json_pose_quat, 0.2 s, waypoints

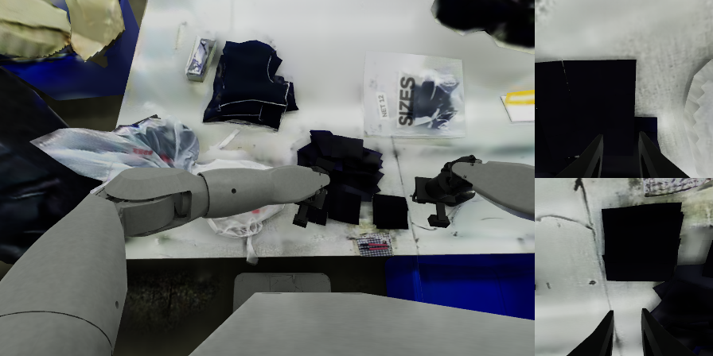R 393 -396 165, 1 0 -100, 11 99 0, 21. L 407 -60 69, 0 -1 -100, 32 95 -1, 28. Base. Head 0 69. Camera 159 62 955, 36 1 -93, 0 -100 -1
{"right": {"position": [0.393, -0.396, 0.165], "rotation": [0.003, 0.055, 0.998, 0.001], "gripper": 0.021}, "left": {"position": [0.407, -0.060, 0.069], "rotation": [0.002, 0.164, 0.987, -0.004], "gripper": 0.028}, "base": [0.000, 0.000, 0.000], "head": [0.000, 1.205]}

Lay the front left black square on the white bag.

{"right": {"rotation": [0.003, 0.054, 0.999, 0.001], "gripper": 0.022}, "left": {"position": [0.420, -0.062, 0.070], "rotation": [0.012, 0.163, 0.987, -0.007]}}
